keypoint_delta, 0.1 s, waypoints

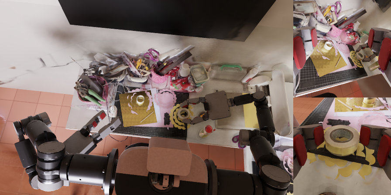R 233 1248 338, -86 51 -9, -9 2 100, 64. L -167 1066 271, 64 24 73, 71 -55 -44, 106. Camera 1296, 1 94 33, 100 -1 0

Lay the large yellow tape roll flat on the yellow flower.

R500504500500500504500500496 L498500502497503502503497498
